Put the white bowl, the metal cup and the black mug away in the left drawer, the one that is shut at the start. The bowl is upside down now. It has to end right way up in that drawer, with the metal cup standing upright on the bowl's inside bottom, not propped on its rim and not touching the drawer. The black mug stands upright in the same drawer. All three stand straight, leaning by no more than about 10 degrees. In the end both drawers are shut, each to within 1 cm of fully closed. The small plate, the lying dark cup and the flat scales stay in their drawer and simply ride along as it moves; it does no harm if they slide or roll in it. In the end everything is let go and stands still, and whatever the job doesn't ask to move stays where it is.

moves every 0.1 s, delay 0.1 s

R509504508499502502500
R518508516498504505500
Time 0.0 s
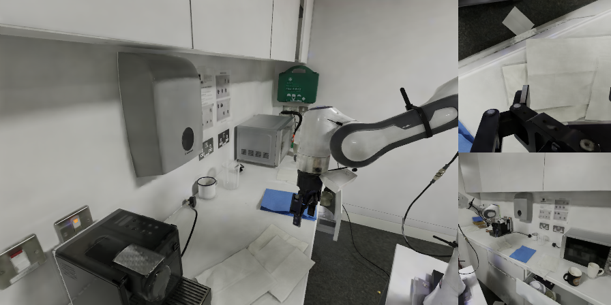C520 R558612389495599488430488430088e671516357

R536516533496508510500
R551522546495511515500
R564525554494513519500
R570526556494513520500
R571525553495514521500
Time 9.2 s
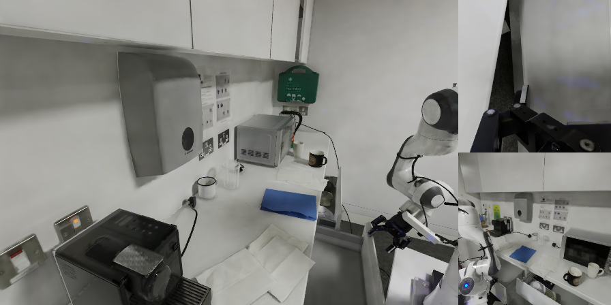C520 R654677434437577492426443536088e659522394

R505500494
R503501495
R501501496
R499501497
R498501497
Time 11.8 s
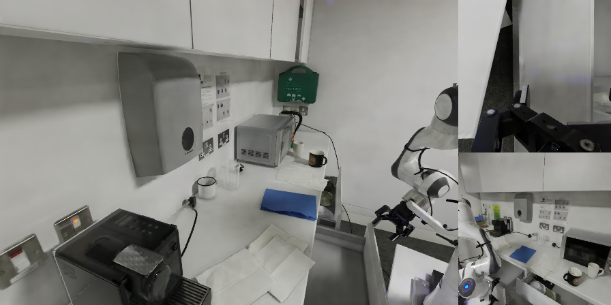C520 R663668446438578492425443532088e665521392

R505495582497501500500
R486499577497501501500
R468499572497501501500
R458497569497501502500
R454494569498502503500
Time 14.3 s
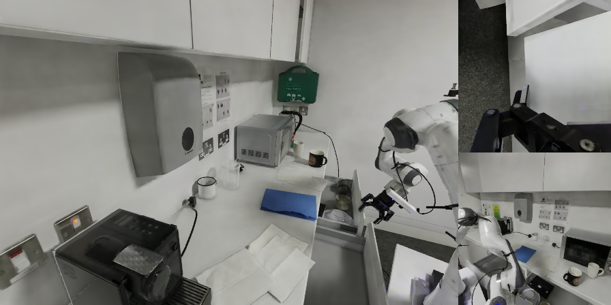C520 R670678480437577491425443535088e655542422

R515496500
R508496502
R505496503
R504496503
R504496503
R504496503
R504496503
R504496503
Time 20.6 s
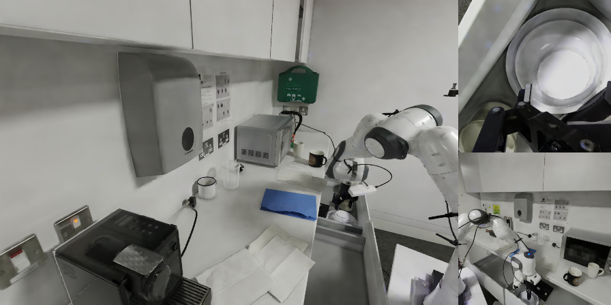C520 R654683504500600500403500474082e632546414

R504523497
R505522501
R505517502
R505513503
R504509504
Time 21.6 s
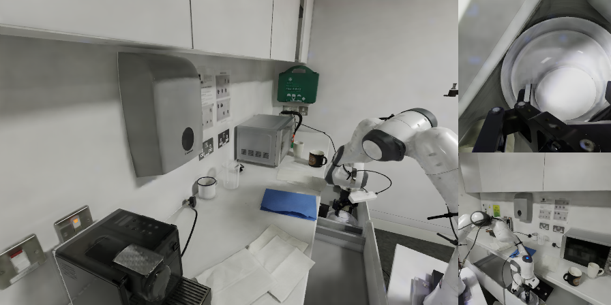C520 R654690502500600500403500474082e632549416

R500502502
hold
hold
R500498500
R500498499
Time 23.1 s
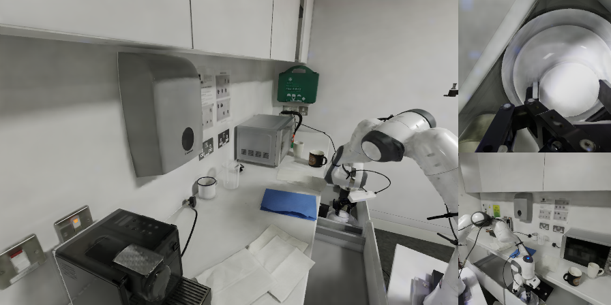C520 R654690504500600501403500474067e632550417

R501503495499499500460
R501503496499499500460
R501503496
R501503496
R501503496
R501503496
R501493496
R501482496
R501478496
R501474496
R500475496
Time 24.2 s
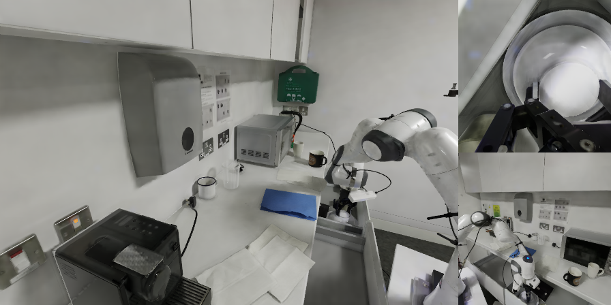C520 R655689504500600501403500474067e633549417

R499479496
R498484495
R498487495
R499488496
R499488497
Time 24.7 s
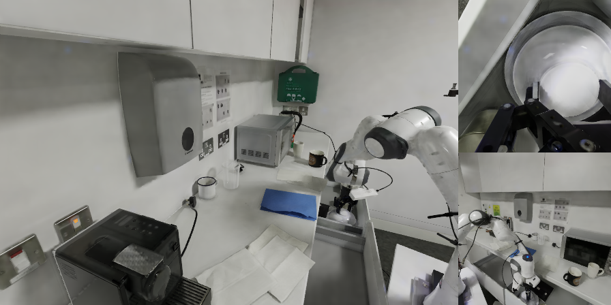C520 R655686504499600501404499473067e633547415

R499488498
R499491498
R499495499
hold
hold
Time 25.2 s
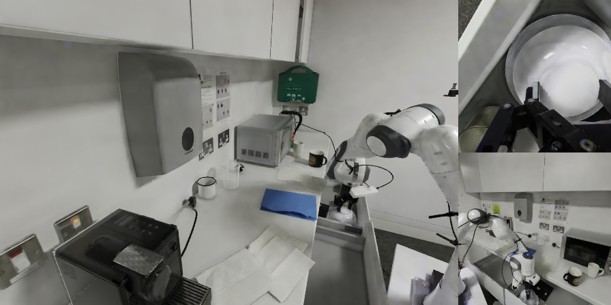C520 R654683503500600500404500473067e634545414

R501502501
R501502501
R500502501
R500502502
R500502502
R500502502
R500502502
R500502502
R500490501
R499478500
R498455499
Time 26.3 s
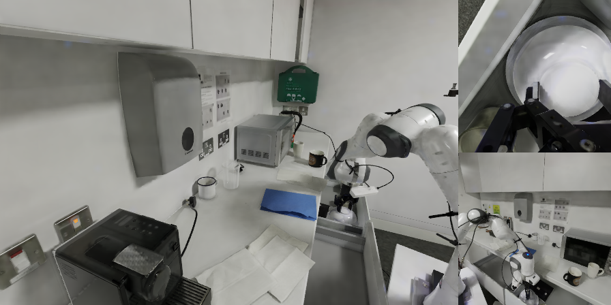C520 R655683503500600500404500473067e634544413

R495434497
R492419494
R490413490500502504490
R484416486500507504490
R479421484500512504490
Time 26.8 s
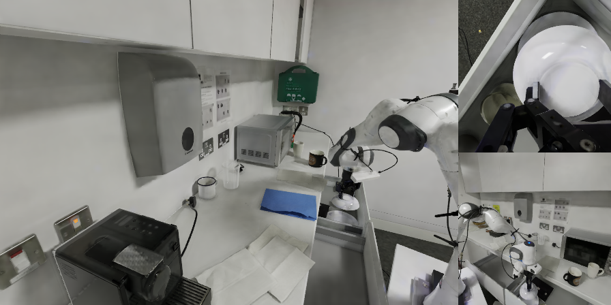C520 R654660505504600500403504474067e637535404

R468430485500519504490
R459438487500525504490
R450452492500524503490
R446461498500521502490
R441475505500513501490
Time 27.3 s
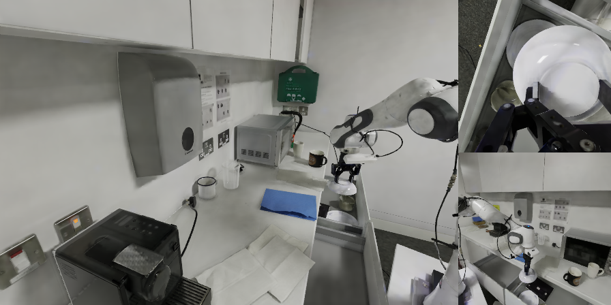C520 R643637501501600500400501499067e645525391

R439486509500508501490
R437495513500504500490
R435501516
R447509516
R460516515
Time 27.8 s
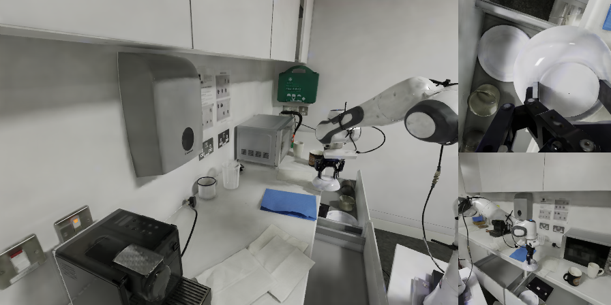C520 R621633501500600500400500508067e640526390

R478522512
R489524511
R494517510
R495509511
R493502511502499503490
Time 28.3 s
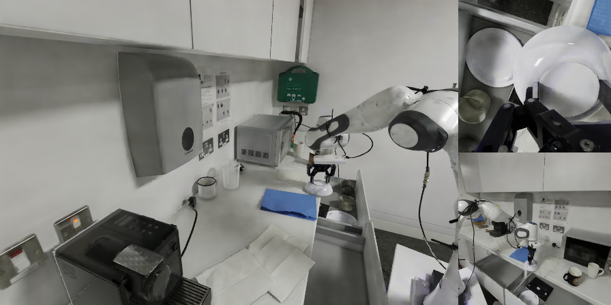C520 R615641502503600498400504509067e633531393

R491499511502499504490
R491499511502499504490
R491499510502499504490
R494500509502498503490
R497501507
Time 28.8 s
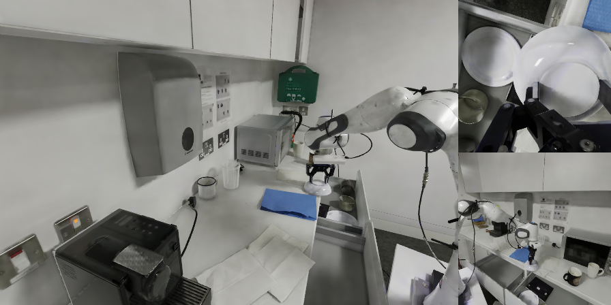C520 R614641503501600499400501510067e633532394

R498502504
R499502502
hold
hold
hold
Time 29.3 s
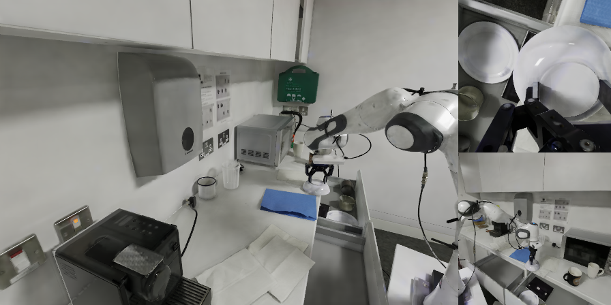C520 R613641505500600500400500508067e632532395

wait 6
R501501499
R501502499
R501502499
R501502499
R501502499500500500515
R501502499500500500515
R501502499500500500515
R500502498499500500510
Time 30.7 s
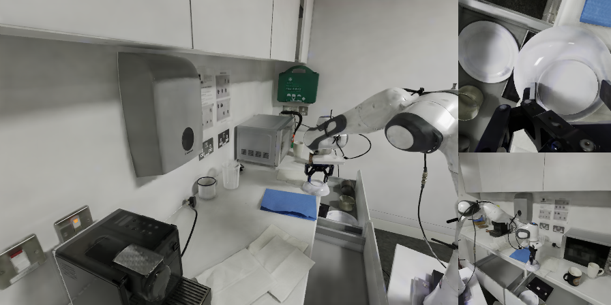C520 R613641505500600500400500508077e632533395

R500503498
R500503498
R500503498
R500502498
R500502498
R500501498
hold
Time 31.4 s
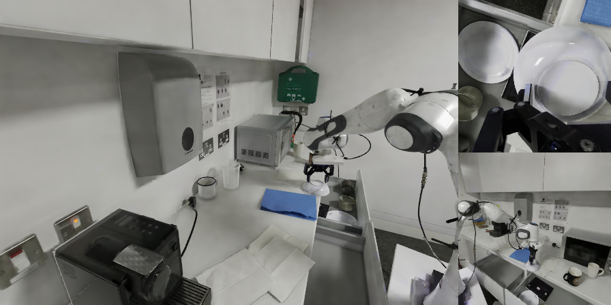C520 R613642505500600500400500508082e632533395

R501487499
R501475499
R507467498500500504500
R513461497501500508500
R529466493501500519500
R542475488501500528500
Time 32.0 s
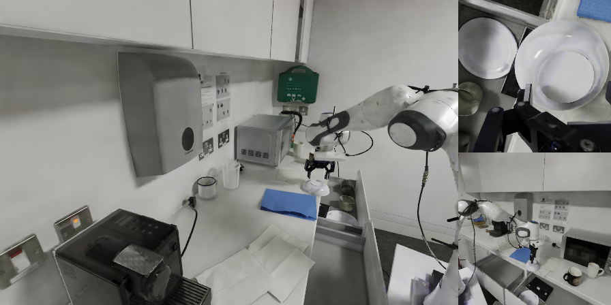C520 R614636507496600502400496508082e636531394

R549485486502500536468
R549491486504500540468
R537499487505500540470
R525505488505500539480
R515511489505499539491
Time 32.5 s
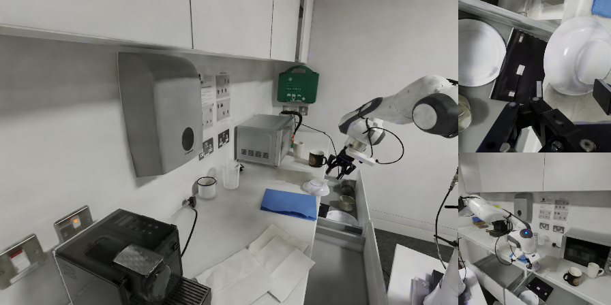C520 R632633506454589504412454509055e652525396

R511515492504499538500
R510519496504499537500
R509522499504499536500
R503524502504499536500
R497525504503499536500
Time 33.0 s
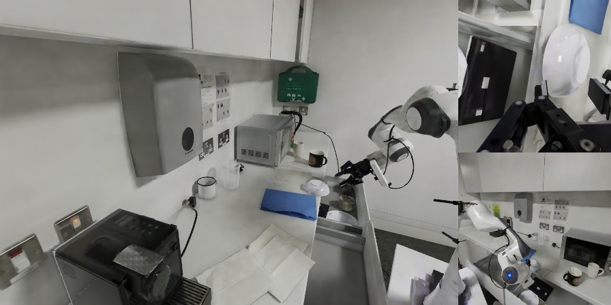C520 R637637502416554508446416505050e659530407

R490524506503498536500
R486524507503498536500
R489518506502497525500
R493513505500497514500
R496504505499497505500
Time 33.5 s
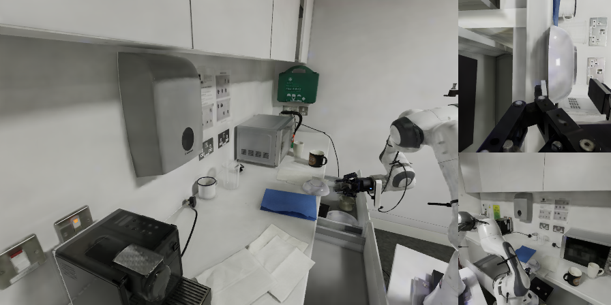C520 R635645502402514511486401501050e663545426

R496496505499497502500
R497492503
R498494501
R499497499
R499500498497499500500
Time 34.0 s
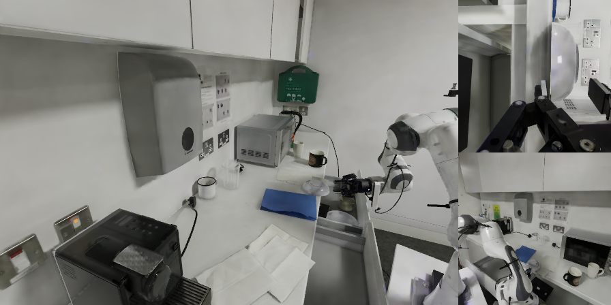C520 R634645504401510509490401499050e664549429

R500501497
R500502497
R500502497
R500502497
R500502497
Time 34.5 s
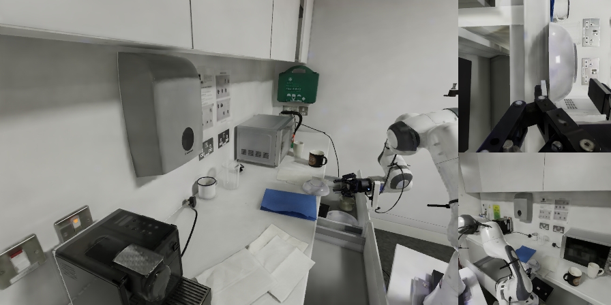C520 R634645504401510509490400501050e664549429

R500502498
hold
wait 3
R490501501
R479502502
R471502503
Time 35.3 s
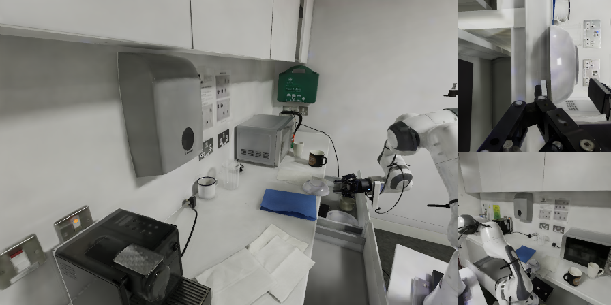C520 R633645503401510508490401502050e664549429

R467502505
R476499507
R486495509501504500500
R494483509501505504500
R498473510501505508500
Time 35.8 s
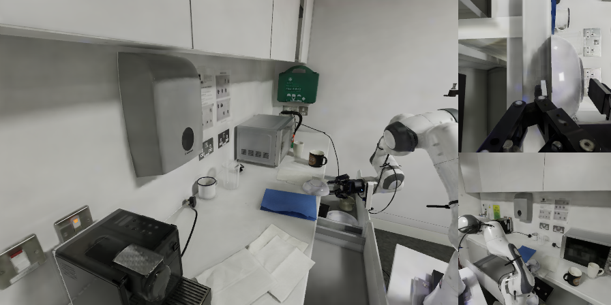C520 R625646502401509504491400501050e661549428

R497462509502505513490
R496454508502504517490
R492450508502504520481
R489449508502504522490
R485453508502504522491
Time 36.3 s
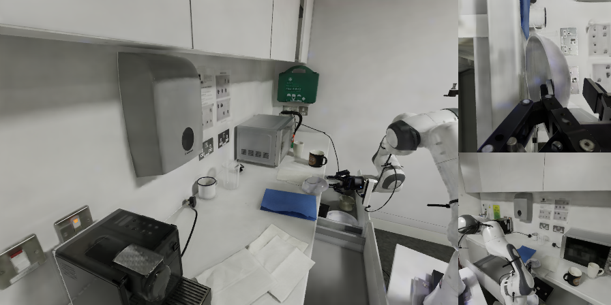C520 R623635503400494505506400500034e663548428

R482456508502504522500
R485465508501504518500
R489473508500504515500
R494487507500504510470
R497498507500504507470
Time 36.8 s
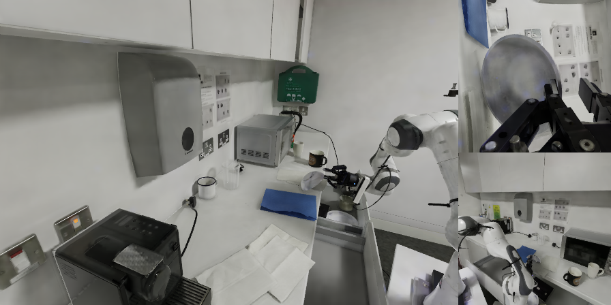C520 R616624503404474504526403498029e664549429

R500501507500504505472
R502499507500504504483
R506486506501504504492
R509477504501504502493
R510473504501503502493
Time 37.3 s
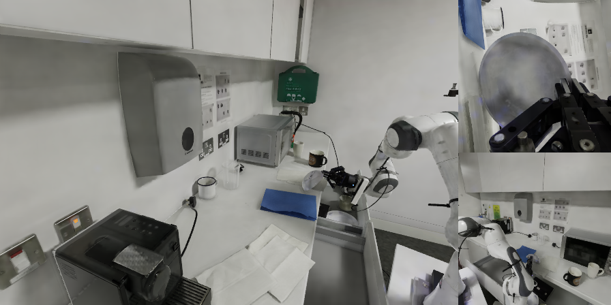C520 R616624503404471505529404499007e664550430

R510470503501503502493
R508474501500503502493
R505479499500503502493
R503484498500502502493
R503487497
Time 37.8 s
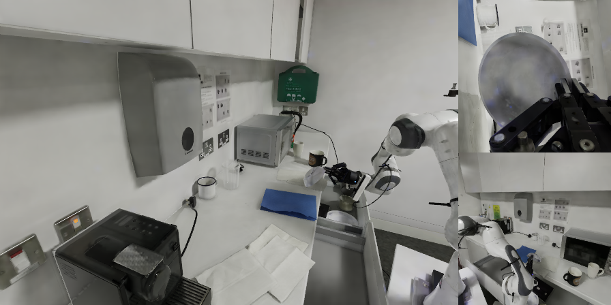C520 R618620505405471506529404498007e665548428

R502488498
R502488498
R502488498
R502490499
R502493500
R501497501
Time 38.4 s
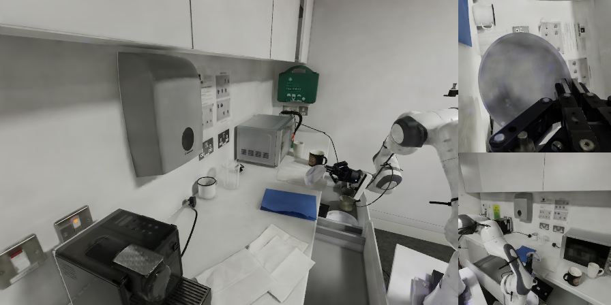C520 R618617504405470507530405497007e666546427

hold
R499502502
R498502502
R499502503
R499502503
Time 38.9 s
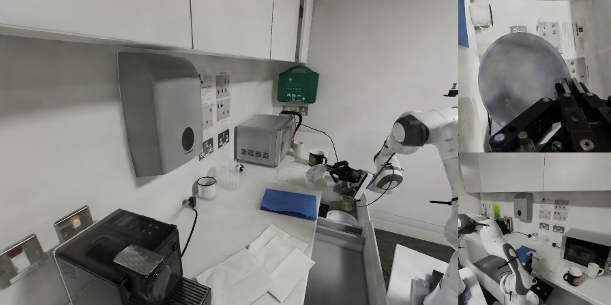C520 R618616503405469507531405498007e666545426

R500502503
R500502503
R500503502
R500503502
R500503502
R500503502
R505500489500492493493
R511496476501483487493
R516492464502475481493
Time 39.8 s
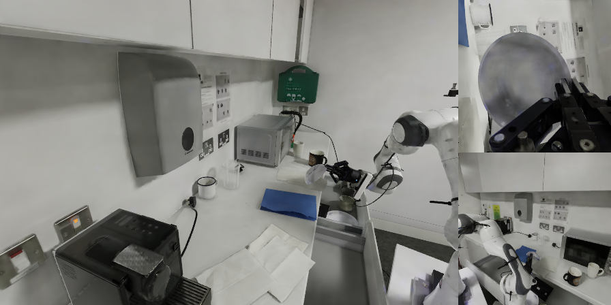C520 R619617503405471506529404498007e666545426

R520486458502470478493
R518484454503469477493
R514488452504469476493
R508498450506470475493
R504506449507471475493
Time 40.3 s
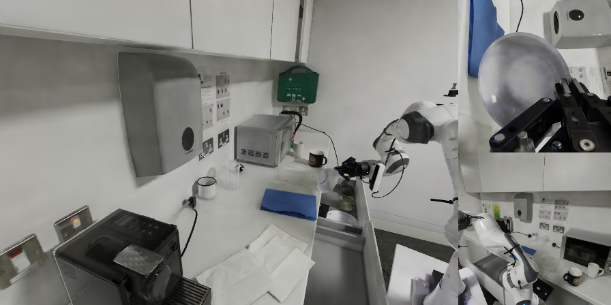C520 R625615489404496474504400500007e667541422

R500516449510473474493
R497525450513474473493
R496531450516475473493
R495533449518476474493
R496533447519476475493
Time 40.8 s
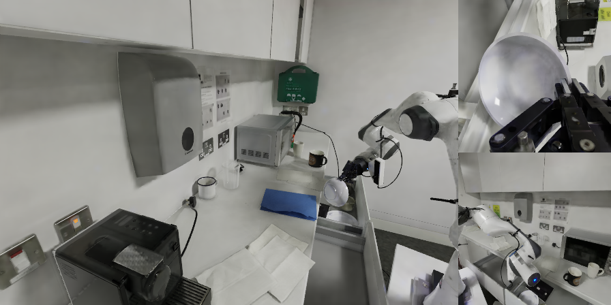C520 R624622473421528446475404486007e662535415

R498532445519477475493
R500531445520477476493
R502529447521477477493
R505527450522477479493
R506526452523477481493
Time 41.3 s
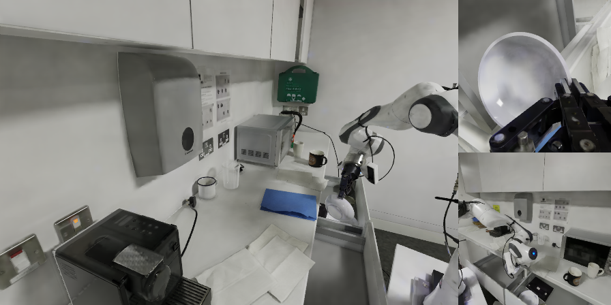C520 R621636457452561438456421457007e657526401

R508524456525478482493
R509523459527478483493
R511521462528478485493
R511520463528478486493
R511520465528478486493
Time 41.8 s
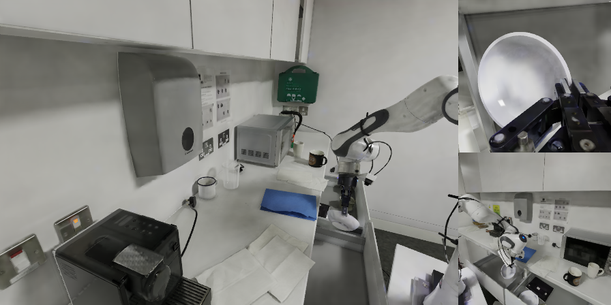C520 R622648445484586451456449426007e660519385

R510520466529477487493
R509521468529477488493
R507522470529477488493
R505525474530478490493
R503528478530479491493
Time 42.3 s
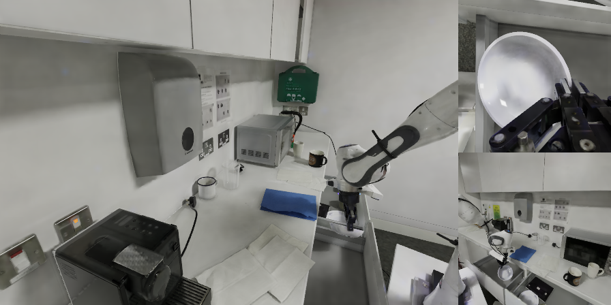C520 R624658434512598481472485405007e667516372

R500530482528481494493
R499530486526483496493
R498530492524485497493
R497532495521487498493
R495534497519488498493
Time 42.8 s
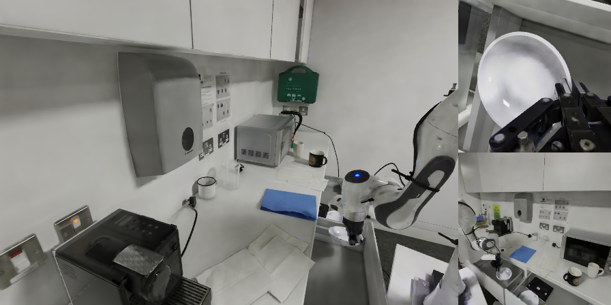C520 R625669428522596520492522403007e664516370

R493537498517489499493
R492540500512491499493
R490542503508493500493
R492541508504495499493
R493540511503496499493
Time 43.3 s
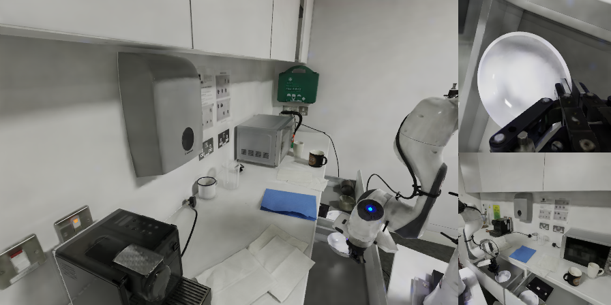C520 R624681424520590538501538408007e653520381

R494534511502497498493
R495528511502496498493
R495518510502496498493
R496509510503495499493
R497504509503495499523
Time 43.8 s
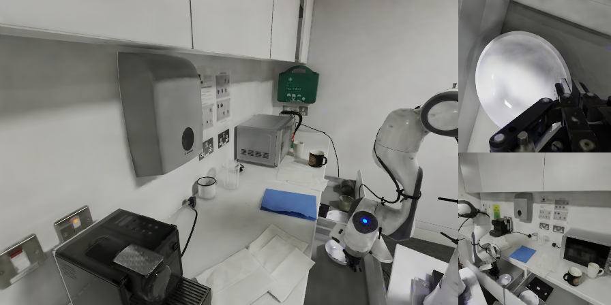C520 R623691425520590538500538408008e644526393

R498503508502495499523
R499503507502496498522
R499503507502496498513
R500503505502496498500
R499502503501497499500
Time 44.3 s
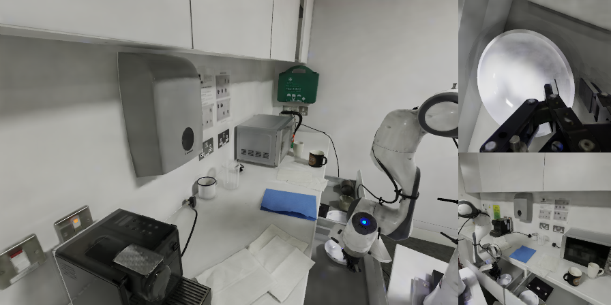C520 R623692427520590539502540408030e643527394

hold
hold
R501499501
R501498501
hold
